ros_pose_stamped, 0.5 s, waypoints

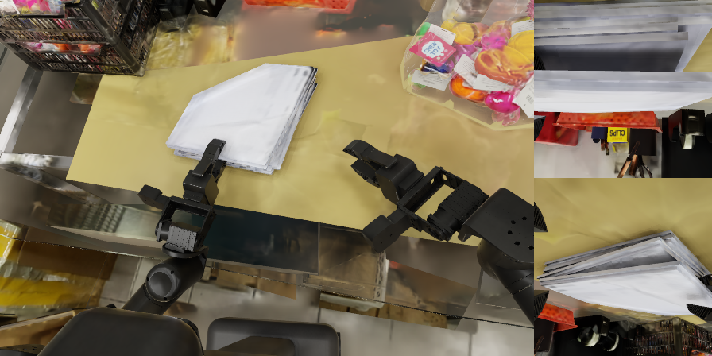R 451 -252 140, 61 61 -50, 35 35 87, 47. L 500 54 72, 94 -22 -25, 24 -5 97, 32. Camera 160 -196 852, 32 16 -93, 6 -99 -15
right_pose: {position: {x: 0.4506, y: -0.2516, z: 0.1397}, orientation: {x: 0.332, y: 0.800, z: 0.463, w: 0.190}}
right_gripper: {position: 0.0467}
left_pose: {position: {x: 0.5004, y: 0.0536, z: 0.0720}, orientation: {x: 0.618, y: 0.493, z: 0.379, w: 0.481}}
left_gripper: {position: 0.0318}

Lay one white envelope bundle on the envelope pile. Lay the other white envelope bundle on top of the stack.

right_pose: {position: {x: 0.4506, y: -0.2517, z: 0.1400}, orientation: {x: 0.332, y: 0.800, z: 0.463, w: 0.190}}
right_gripper: {position: 0.0469}
left_pose: {position: {x: 0.5060, y: 0.0511, z: 0.0764}, orientation: {x: 0.682, y: 0.545, z: 0.302, w: 0.384}}
left_gripper: {position: 0.0470}
